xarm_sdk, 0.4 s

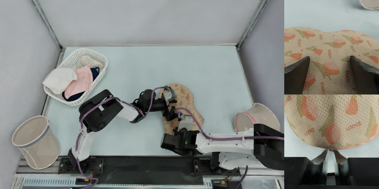R 116 -147 29, 59 -4 -81, -9 -100 -2, 11. L 278 -146 69, 20 -96 -20, -97 -23 10, 77. Camera -174 1 963, 51 3 -86, 2 -100 -2
right.set_servo_cartesian([115.7, -146.6, 28.7, -178.9, -36.2, -5.9])
right.set_gripper_position(104)
left.set_servo_cartesian([278.4, -146.2, 69.3, 152.5, -77.1, -49.9])
left.set_gripper_position(750)

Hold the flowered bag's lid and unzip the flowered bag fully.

right.set_servo_cartesian([111.1, -172.3, 27.2, -181.5, -31.5, 9.0])
right.set_gripper_position(70)
left.set_servo_cartesian([270.3, -136.7, 42.0, 153.5, -71.8, -50.9])
left.set_gripper_position(755)
